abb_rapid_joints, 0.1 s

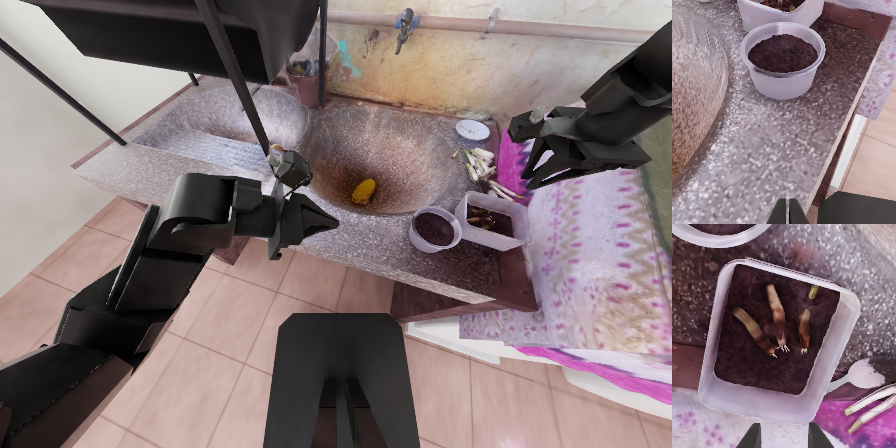R joints -101 69 101 -112 -89 43 85, 441 -308 162, 3 0 -100, 100 -9 3, 20. L joints 17 -30 -25 133 63 -24 -69, 367 32 139, 16 -87 -47, -99 -17 -1, 1. Torso joints 60. Base. Camera 217 26 398, 50 0 -87, 0 -100 0
T_ROB_R: MoveAbsJ [-100.7,69.4,100.9,-111.8,-88.8,42.8,85.2], vmax, fine, tool0;
T_ROB_R: g_MoveTo 19.7;
T_ROB_L: MoveAbsJ [16.7,-30.0,-25.1,133.4,63.2,-23.7,-69.2], vmax, fine, tool0;
T_ROB_L: g_MoveTo 1.2;
Set_torso [60.0];
Set_base [0.0,0.0,0.0];

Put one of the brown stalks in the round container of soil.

T_ROB_R: MoveAbsJ [-99.3,68.2,104.1,-111.8,-83.6,43.9,79.3], vmax, fine, tool0;
T_ROB_R: g_MoveTo 20.1;
T_ROB_L: g_MoveTo 1.4;
